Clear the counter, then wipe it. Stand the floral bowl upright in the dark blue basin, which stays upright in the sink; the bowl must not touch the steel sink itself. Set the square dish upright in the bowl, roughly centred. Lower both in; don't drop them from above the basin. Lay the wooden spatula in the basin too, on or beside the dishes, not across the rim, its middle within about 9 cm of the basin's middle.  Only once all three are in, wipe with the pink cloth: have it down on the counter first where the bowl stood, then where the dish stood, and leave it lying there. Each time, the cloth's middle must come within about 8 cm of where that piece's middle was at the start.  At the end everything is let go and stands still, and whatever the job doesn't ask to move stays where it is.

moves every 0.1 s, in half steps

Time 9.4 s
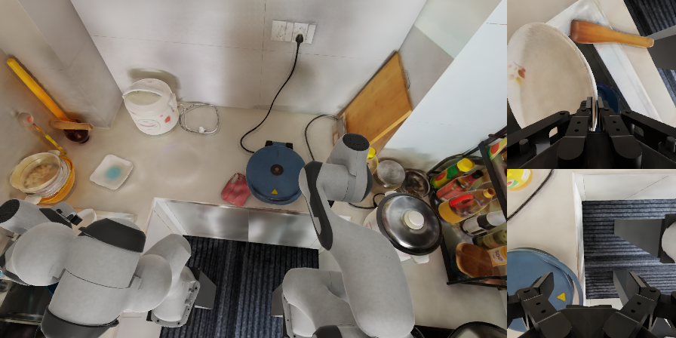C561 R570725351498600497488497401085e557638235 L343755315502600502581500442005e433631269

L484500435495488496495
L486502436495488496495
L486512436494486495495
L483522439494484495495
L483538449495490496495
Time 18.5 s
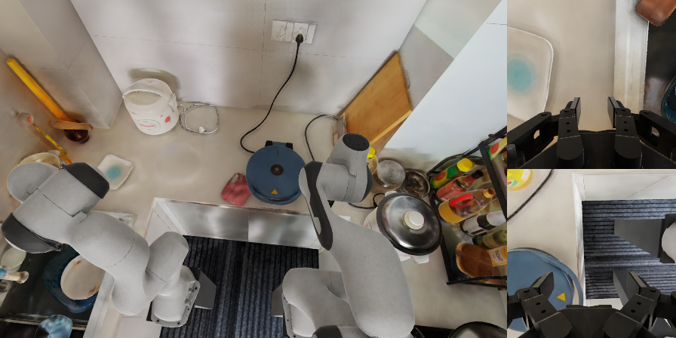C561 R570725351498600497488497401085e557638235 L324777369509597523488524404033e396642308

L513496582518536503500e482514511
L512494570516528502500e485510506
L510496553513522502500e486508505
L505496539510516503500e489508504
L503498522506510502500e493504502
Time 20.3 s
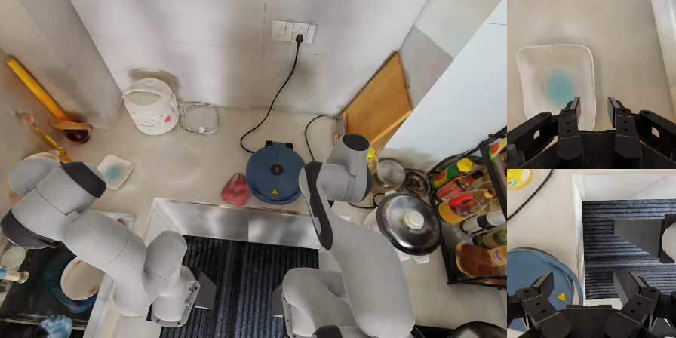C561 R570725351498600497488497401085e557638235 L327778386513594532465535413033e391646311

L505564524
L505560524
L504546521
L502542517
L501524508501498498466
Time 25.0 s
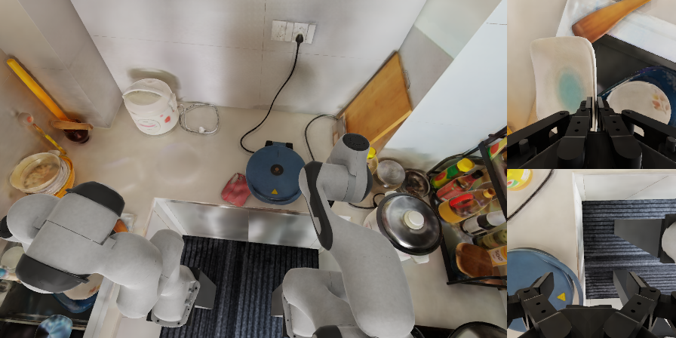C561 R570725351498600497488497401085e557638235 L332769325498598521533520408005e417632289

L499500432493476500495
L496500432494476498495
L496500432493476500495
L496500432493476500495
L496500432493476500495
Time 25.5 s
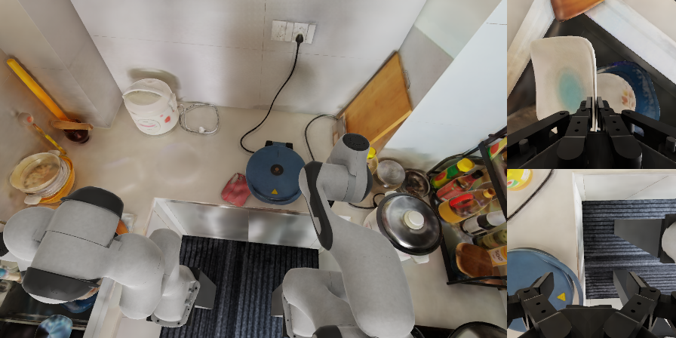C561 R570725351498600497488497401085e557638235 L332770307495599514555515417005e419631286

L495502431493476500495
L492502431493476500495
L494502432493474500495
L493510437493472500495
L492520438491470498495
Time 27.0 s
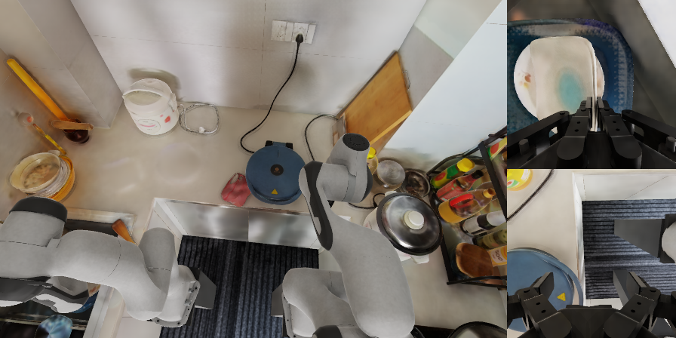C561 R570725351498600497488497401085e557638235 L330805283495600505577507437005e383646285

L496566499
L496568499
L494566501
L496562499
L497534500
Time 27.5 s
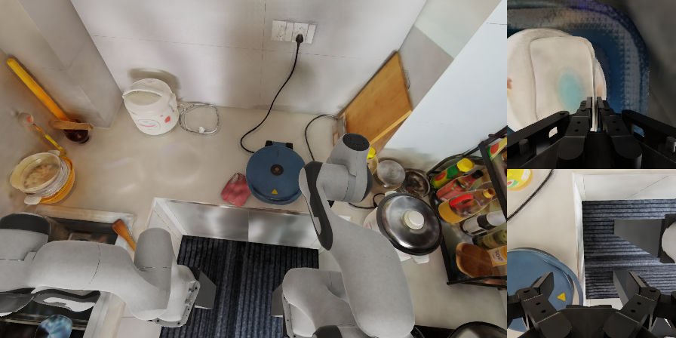C561 R570725351498600497488497401085e557638235 L329822283495600505577507437005e369659280

L496528502
L500532503
L502536501
L499536504500500500494
L497528508500500500492
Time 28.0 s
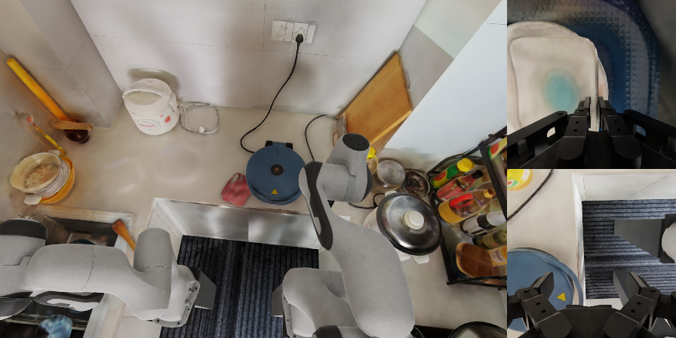C561 R570725351498600497488497401085e557638235 L329827282494600505577508437009e365665279

L500530507500500500491
L501526506500502500491
L500520507
L500520507
L498522509
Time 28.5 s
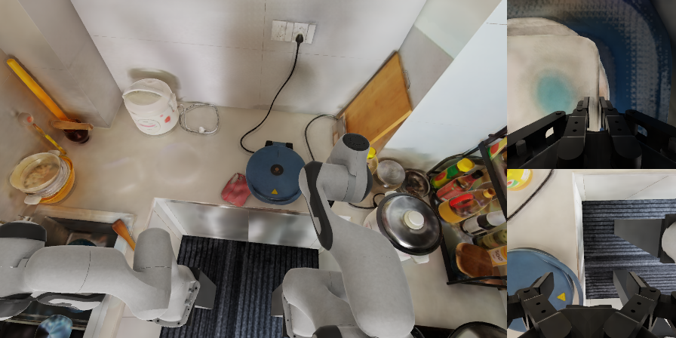C561 R570725351498600497488497401085e557638235 L328831283493600504577508437011e362668279

L498524509
L500520507
L501514506
L502510504
L502508504
L502508504
L502508504
L502508504
L502508504
L502508504
L502508504
L502508504
L502508504
L502508504
L502508504
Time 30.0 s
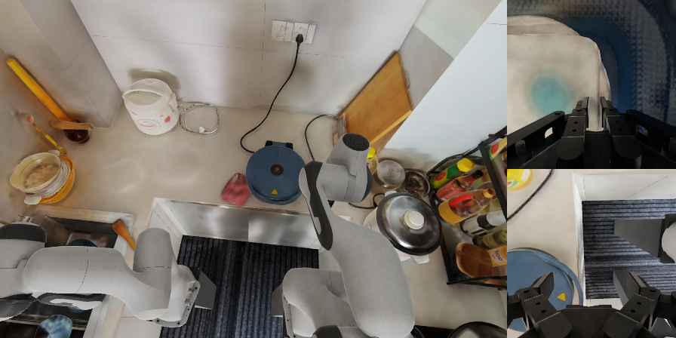C561 R570725351498600497488497401085e557638235 L327833283493600505577508437013e361670278

L502504504501500498514
L502498504501500498511
L502484504501500498511
L500468503500502500508
L503442502
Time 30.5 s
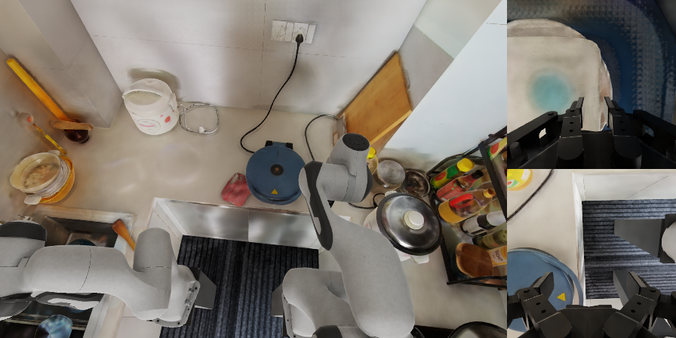C561 R570725351498600497488497401085e557638235 L327828284493600505577509437024e364665280

L506426502
L504406508498500499506
L502396517498500499506
L501394531500500497511
L501400538500500497507
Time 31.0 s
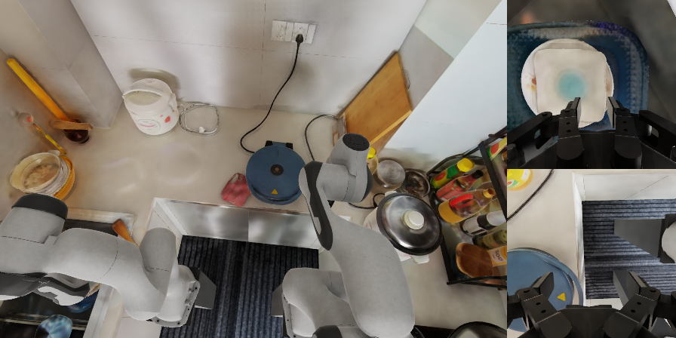C561 R570725351498600497488497401085e557638235 L326803289494600506577508437035e384646288

L498406546498500499512
L498410552498500499508
L497418560498500499512
L493424562498500499507
L496460535498500499505
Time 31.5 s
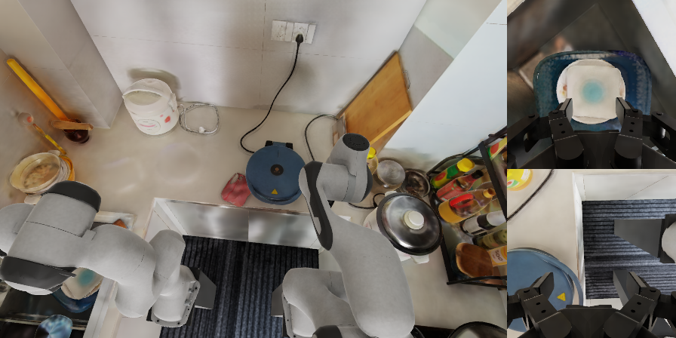C561 R570725351498600497488497401085e557638235 L324780305494600506577508437052e404635291

L502492507
L504512488
L500506497
hold
hold
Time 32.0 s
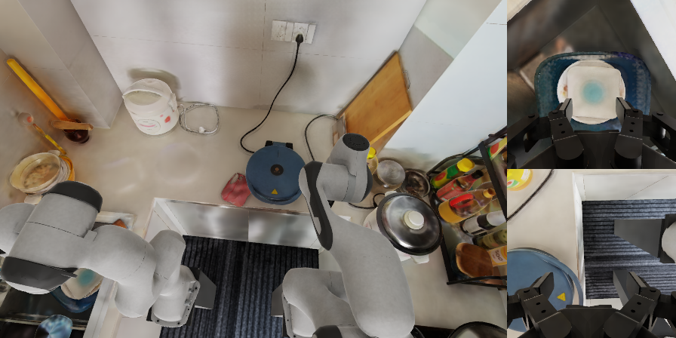C561 R570725351498600497488497401085e557638235 L325780304494600505577508437052e405635291

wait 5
L502500501e500500500
L504500505500496500500e503500500
L508500509500490500500e506498499
L514498515501488498500e507498500
L517496521501484496500e511496498
L520494523501480496500e514496498
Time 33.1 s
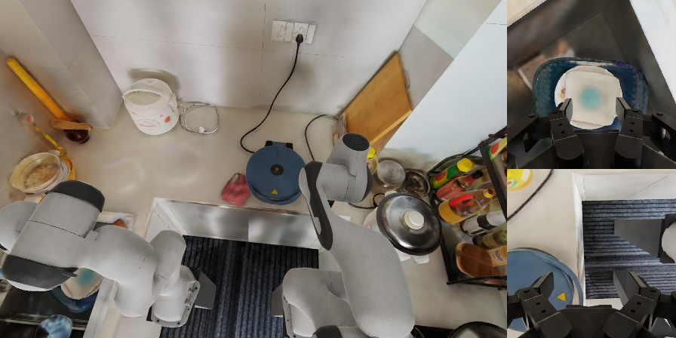C561 R570725351498600497488497401085e557638235 L327781308495600505584507446052e406634291

L523494525501478496500e514496498
L528496529499476494500e517494498
L531496531499472494500e517494498
L531494531499470494500e518494499
L535494529498470493500e521494496
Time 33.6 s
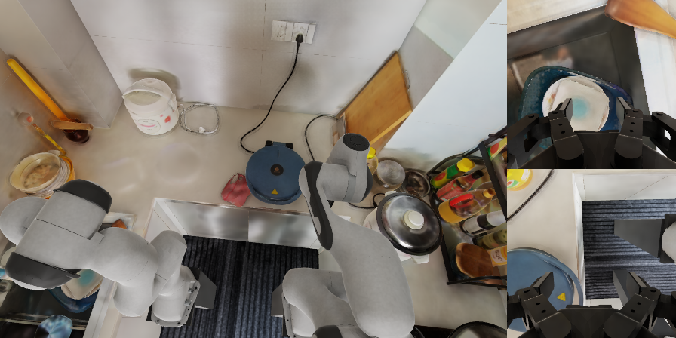C561 R570725351498600497488497401085e557638235 L335780316499600505595502469052e410633291

L540492530498468493500e521494496
L538492529496466495500e521494496
L541494529495464494500e522494497
L542494527495464494500e520496497
L541494526494464495500e521496496
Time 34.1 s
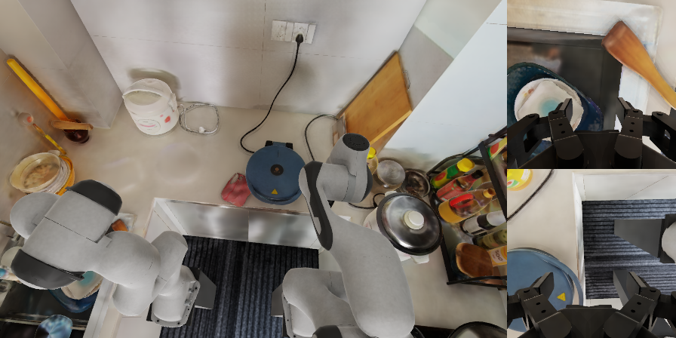C561 R570725351498600497488497401085e557638235 L345779324504600502600496503052e414632291

L541494521494464495500e524494495
L543494520492464497500e522496494
L540492520492464497500e522496494
L541494516491466498500e523496493
L538494513491466498500e520496493
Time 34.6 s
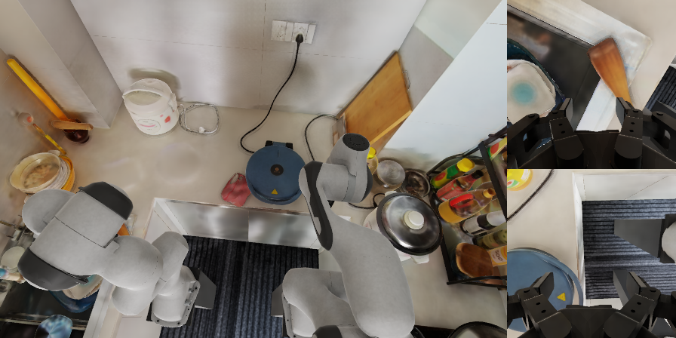C561 R570725351498600497488497401085e557638235 L355778329507600498594494533052e419631290

L536496509490468500500e519498495
L534494508490470500500e519498495
L532494507490472500500e518498493
L528494506492474501500e518498493
L525496504493478502500e515498494
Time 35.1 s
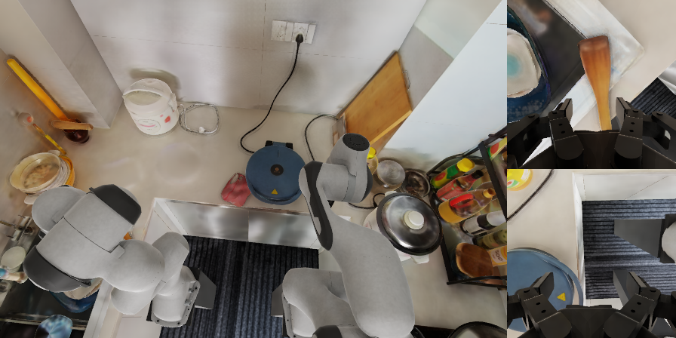C561 R570725351498600497488497401085e557638235 L363777331509599493581497559052e423631289

L522496501494480501500e514498495
L518496499494482501500e511498496
L514496501494486501500e510500497
L510498500496492502500e507500498
L506498499497496500500e504500498
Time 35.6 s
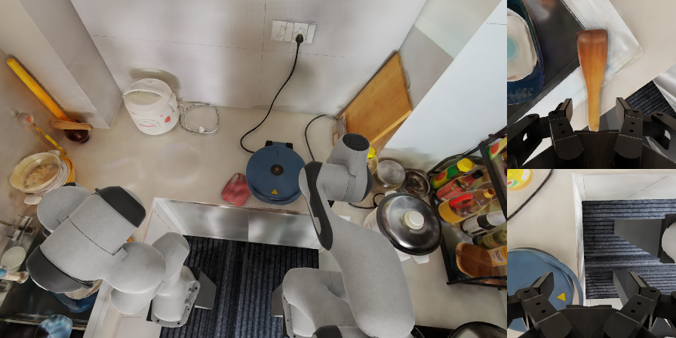C561 R570725351498600497488497401085e557638235 L367777332510599490572500570052e425630288

Le504500498
hold
hold
hold
hold
hold
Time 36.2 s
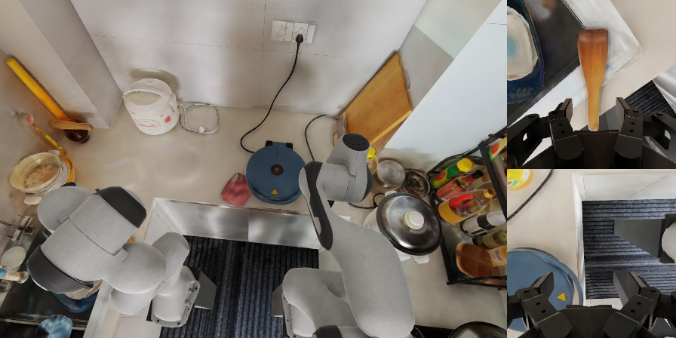C561 R570725351498600497488497401085e557638235 L368777332510599490571500570052e425631288

hold
hold
L504522498
L506546495
L506564495
L504560495500502503500
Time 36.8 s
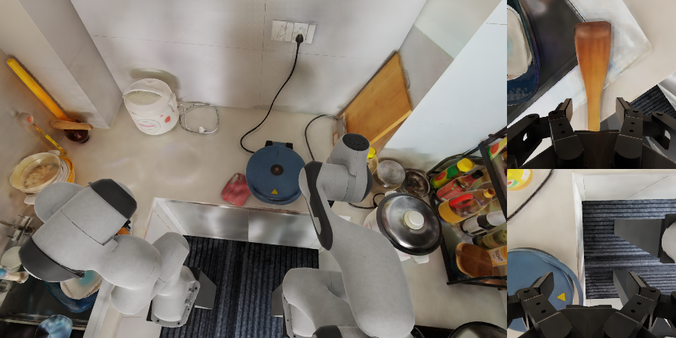C561 R570725351498600497488497401085e557638235 L369784331510599489571500570052e419631293

L501546498
L504538498
L502536497
L502534497
L500520497500500500460
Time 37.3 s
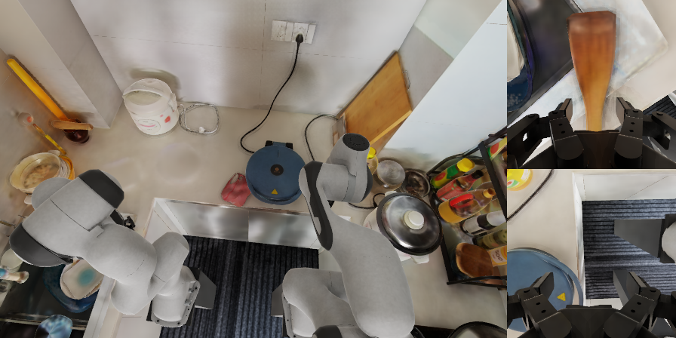C561 R570725351498600497488497401085e557638235 L370795330509599489572501570050e409635300

L497506500500500500460
L496498502500500500460
L498500499500500500460
L501500498500500500469
L501502498500500500471
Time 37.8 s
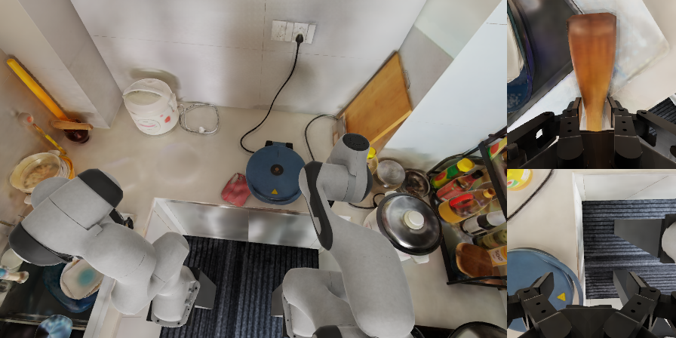C561 R570725351498600497488497401085e557638235 L370795330509599489572501570029e409635301

L501502498500500500471
L501502498500500500471
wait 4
L501482498
L501462498
L491440496
L485436494
L488464493
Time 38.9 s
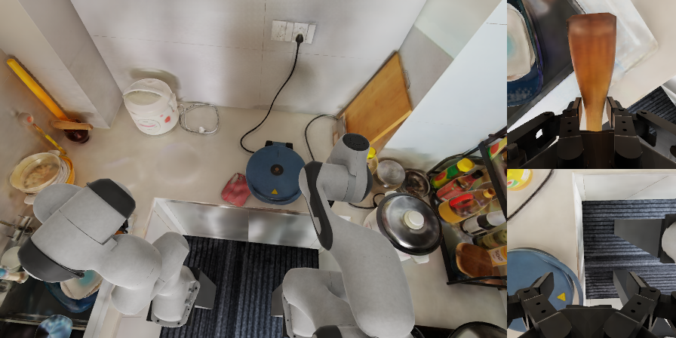C561 R570725351498600497488497401085e557638235 L368784329509599489572501570029e419632293

L497490498
L503504502
L499502504
L499498504
L499498504
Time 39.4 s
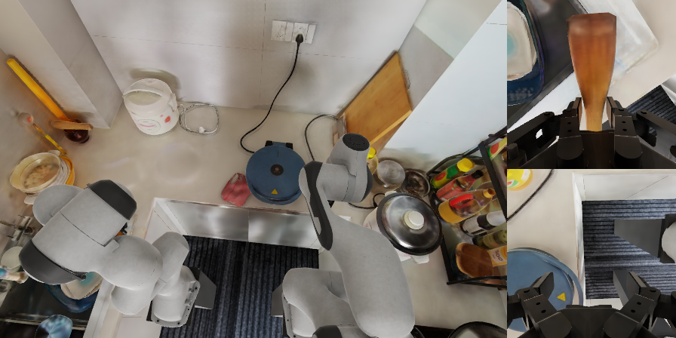C561 R570725351498600497488497401085e557638235 L368784328509599489572501570029e420631292

hold
hold
hold
L476496485500504500490
L455494471500508500490
L437494457499508502490
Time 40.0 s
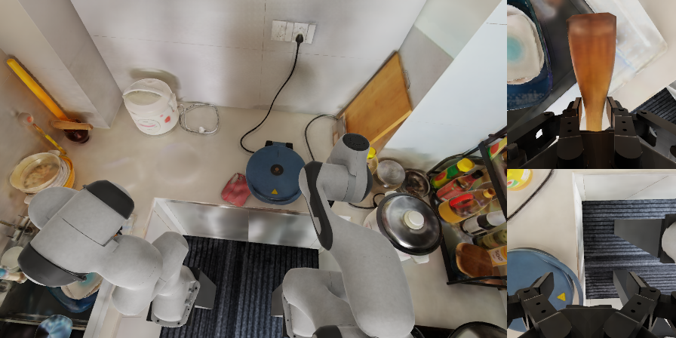C561 R570725351498600497488497401085e557638235 L362783325508599489574501567029e418631291

L440496460497508500490
L445496466497510500490
L442496464499510502490
L442496461499508502490
L443496462499508502490
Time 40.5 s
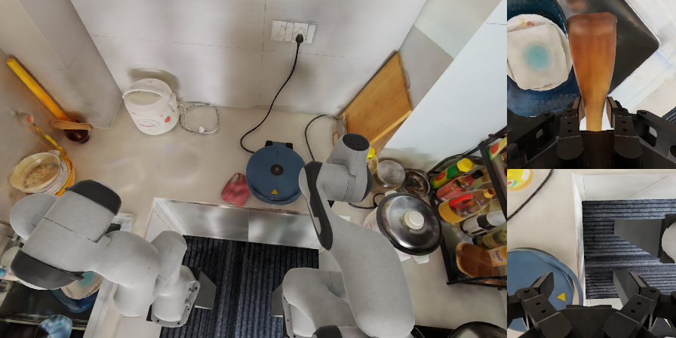C561 R570725351498600497488497401085e557638235 L347781316506599488579503561029e413632291

L442496464498510503490
L442496464498510503490
L443496462497508500490
L442496464499508502490
L443498462499508502490
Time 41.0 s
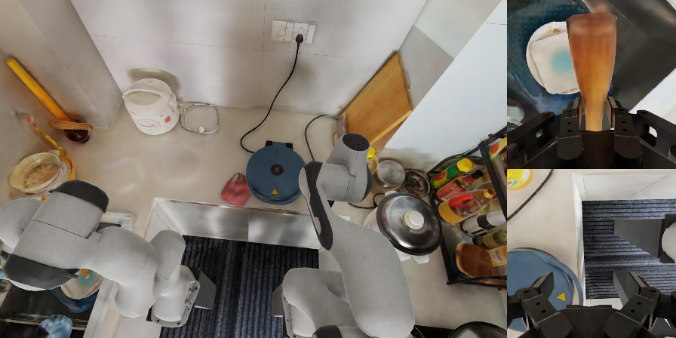C561 R570725351498600497488497401085e557638235 L332780306503599486584505554029e407634291

L445502460499510502490
L443512462499512502490
L443520466498512503490
L453538469498512503490
L459548474499512502490
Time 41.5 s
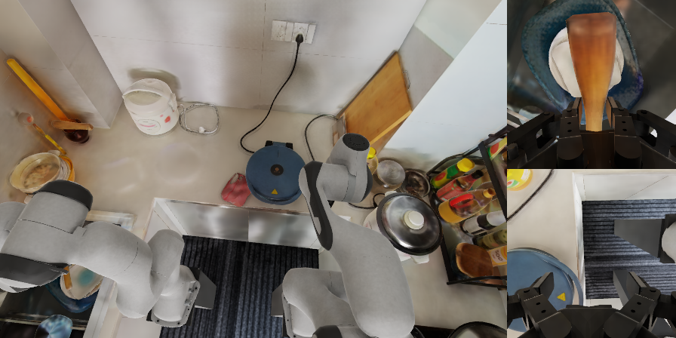C561 R570725351498600497488497401085e557638235 L319785298500599485589507544029e396639293

L472560481499512502490
L477564487499510502490
L489566494498510503490
L494566495498510503490
L497566498499508502490
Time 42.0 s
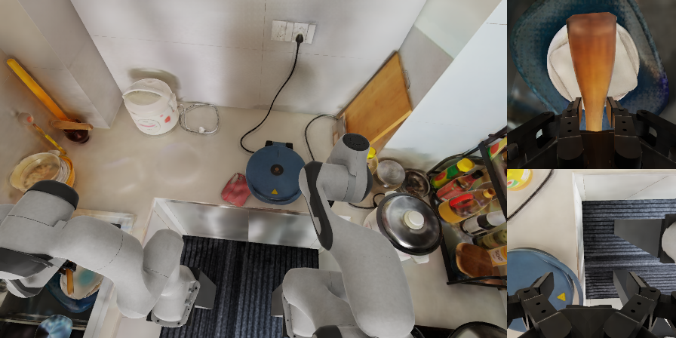C561 R570725351498600497488497401085e557638235 L316802296497599484593508536029e382648298

L497568498499508502490
L494568498500506503490
L497568498500504503490
L497564498
L496556499
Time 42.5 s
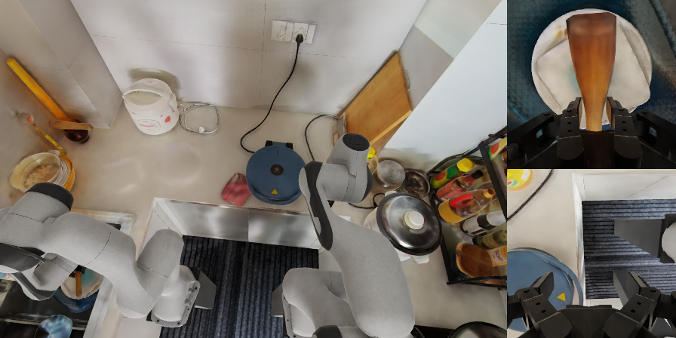C561 R570725351498600497488497401085e557638235 L316817295496599484594509532029e371659302

L497540500
L497532500
L497526500
L497528500
L500524500
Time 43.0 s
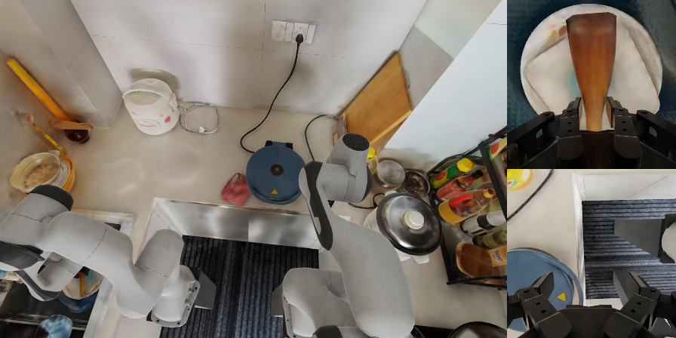C561 R570725351498600497488497401085e557638235 L315826296496599484594509532029e366666304

L500518500
L500514500
L498516499
L498518499
L498516499
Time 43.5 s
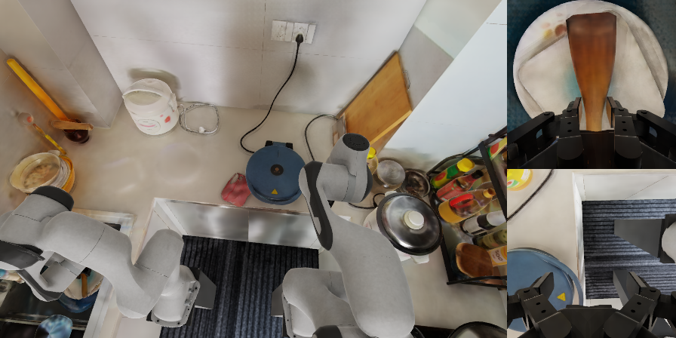C561 R570725351498600497488497401085e557638235 L315830295496599484594509532029e364670305

L500510500
hold
hold
hold
L500500500500500500515
L500498500500500500515
